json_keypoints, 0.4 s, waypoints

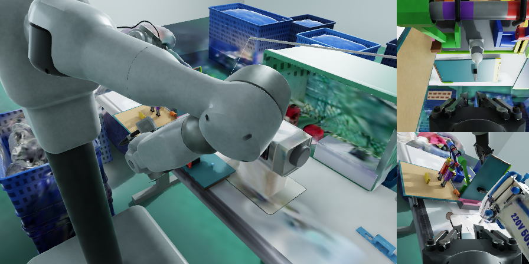R 302 -71 144, 63 65 -43, 76 -39 51, 23. L 559 222 158, 70 -2 -71, 1 100 -1, 17. Camera -124 -763 711, 50 65 -58, 80 -61 0
{"right": {"points": [226.5, -149.2, 195.5, 285.1, -62.8, 132.5, 318.2, -79.9, 154.8]}, "left": {"points": [474.6, 224.8, 244.0, 558.9, 240.8, 158.1, 558.3, 204.0, 158.6]}}

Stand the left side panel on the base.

{"right": {"points": [226.5, -149.3, 195.3, 285.0, -62.8, 132.4, 318.3, -80.0, 154.9]}, "left": {"points": [603.4, 226.9, 160.3, 670.9, 252.4, 62.6, 673.6, 215.3, 61.9]}}
